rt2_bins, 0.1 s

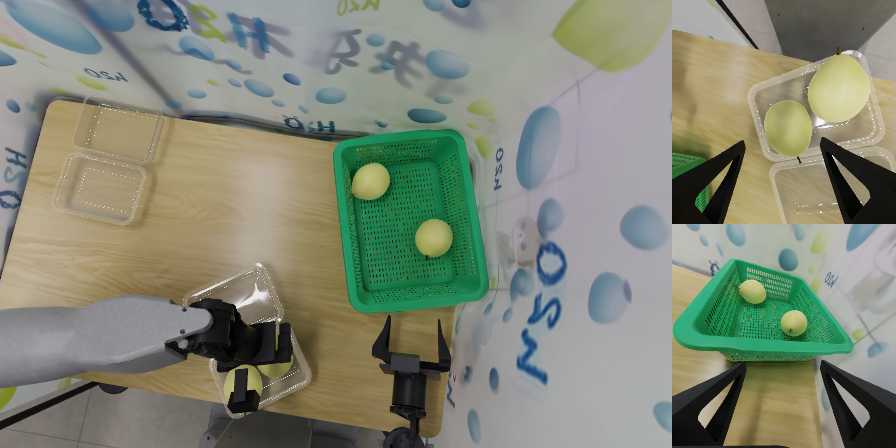R 364 -252 107, 93 -2 -36, 10 -95 29, 89. L 266 14 93, -31 -29 -91, -30 93 -20, 90. Camera 428 -91 842, 14 2 -99, 15 -99 0

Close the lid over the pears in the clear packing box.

0 128 128 128 128 128 128 2 136 133 130 134 135 140 0
